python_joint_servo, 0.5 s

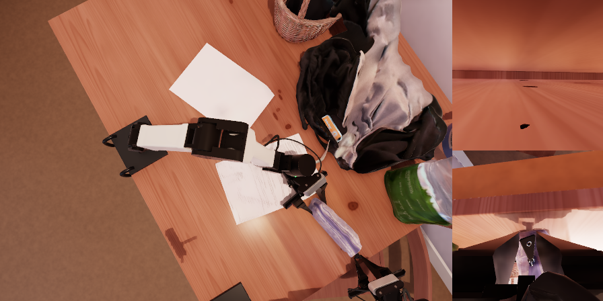R joints -24 130 93 -64 -42 -113, 395 -350 24, 12 69 -71, -99 15 -1, 20. L joints -40 141 81 36 39 12, 373 -153 20, 13 -94 -31, 99 14 -1, 48. Camera 154 47 913, 7 11 -99, 86 -51 0
right.servo_j([-0.423, 2.278, 1.615, -1.115, -0.739, -1.966])
right.gripper.move(0.020)
left.servo_j([-0.691, 2.453, 1.411, 0.633, 0.680, 0.210])
left.gripper.move(0.048)

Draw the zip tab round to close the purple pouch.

right.servo_j([-0.422, 2.279, 1.612, -1.118, -0.714, -1.968])
right.gripper.move(0.016)
left.servo_j([-0.691, 2.453, 1.410, 0.636, 0.681, 0.210])
left.gripper.move(0.041)
